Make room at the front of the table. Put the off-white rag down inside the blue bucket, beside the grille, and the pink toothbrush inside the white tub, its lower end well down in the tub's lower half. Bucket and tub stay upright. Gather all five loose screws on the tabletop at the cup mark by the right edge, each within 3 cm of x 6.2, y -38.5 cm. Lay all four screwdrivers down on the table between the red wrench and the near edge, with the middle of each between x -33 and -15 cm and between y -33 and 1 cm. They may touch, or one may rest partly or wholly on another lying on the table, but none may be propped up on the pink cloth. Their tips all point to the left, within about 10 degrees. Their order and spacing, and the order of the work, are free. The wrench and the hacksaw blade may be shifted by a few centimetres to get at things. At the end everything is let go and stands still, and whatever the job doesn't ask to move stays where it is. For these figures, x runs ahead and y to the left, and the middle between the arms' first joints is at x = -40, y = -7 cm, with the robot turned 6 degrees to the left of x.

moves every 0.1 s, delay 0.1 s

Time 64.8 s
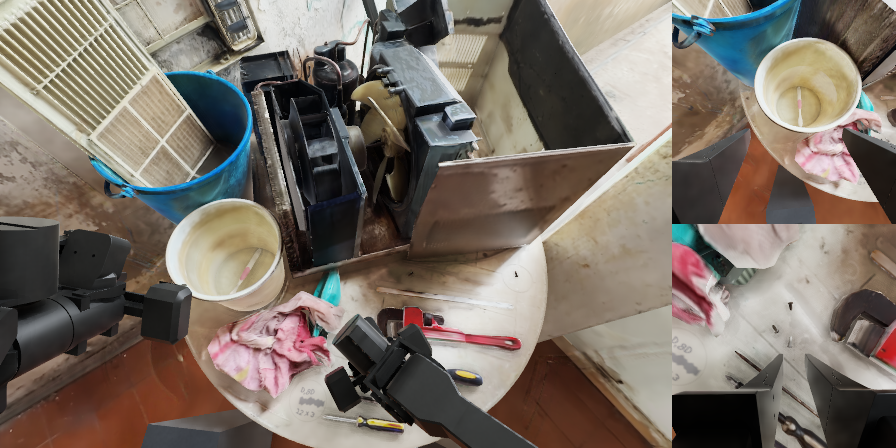C563 R516673265487596525587499549019 L437612283511584554598500481085

R497507502
R495515504
R495518504
R496516503
R497513503
R498511503
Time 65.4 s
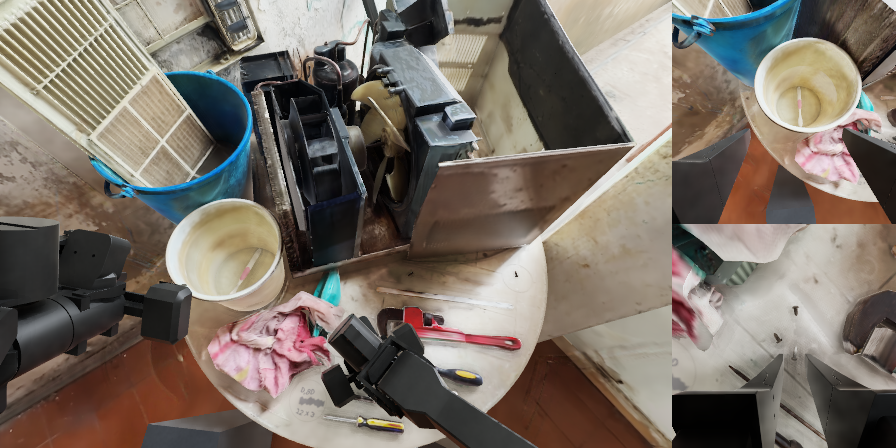C563 R514680267487596525587499549019 L437612283511584554598500481085

R500507502
R500502500
R500500500500500500480
R501501499500500500480
R500501499500500500494
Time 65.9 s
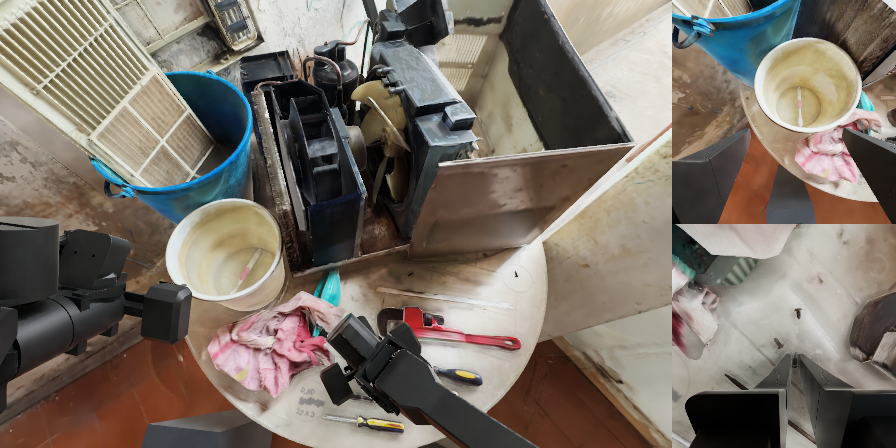C563 R514682267487596525587499549004 L437612283511584554598500481085

hold
R501490497
R503480495
R502479495
R502482496
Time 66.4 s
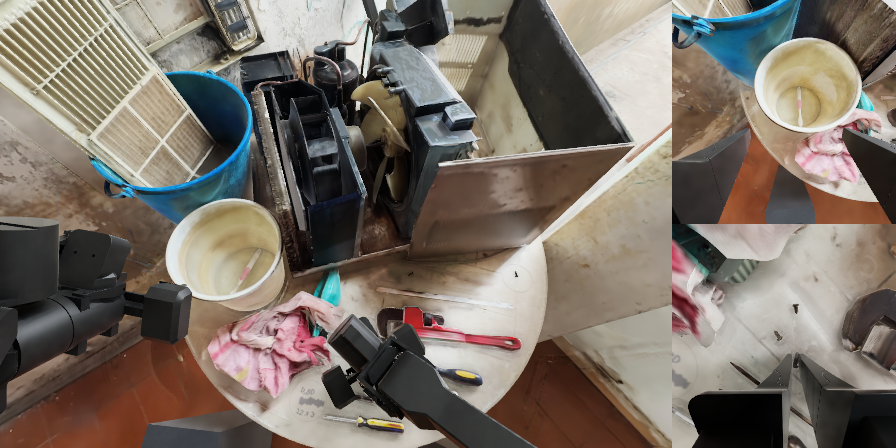C563 R515676266487596525587499550004 L437612283511584554598500481085

R501490498
R500496499
hold
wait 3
R510499506501502500496
R519498510501503500496
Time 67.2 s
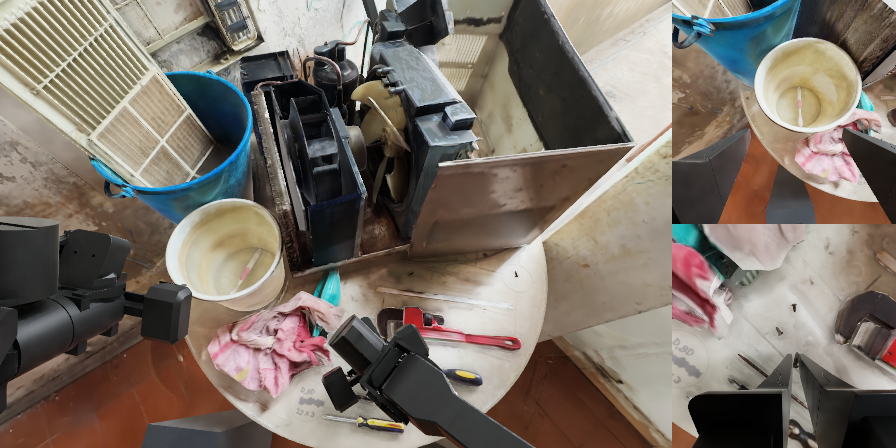C563 R516673266487596525587499549004 L437612283511584554598500481085

R537496518500505500496
R548494524500506500496
R557494529501508501496
R559495529501509500496
R561496529501509500496
